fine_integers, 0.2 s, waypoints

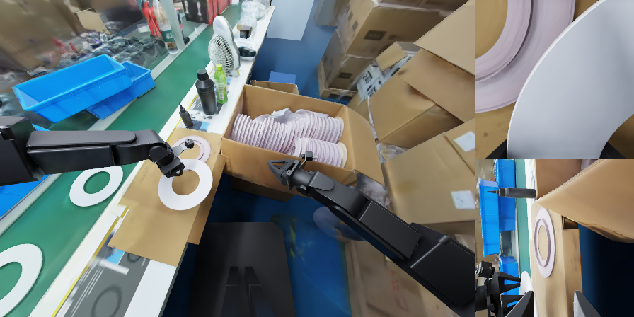R 438 -99 114, 63 70 -34, -14 -33 -93, 25. L 445 264 69, 2 0 -100, -77 -64 -1, 50. Base. Camera 218 25 543, 50 0 -87, 0 -100 0
43777,-9895,11397,-18694,5966,-5601,2505,44493,26447,6891,-28392,13292,-330,5026,0,0,0

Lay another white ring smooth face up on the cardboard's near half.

47610,-12608,12808,-20576,5779,-5950,2604,39705,30364,5497,-28422,13426,34,922,0,0,2
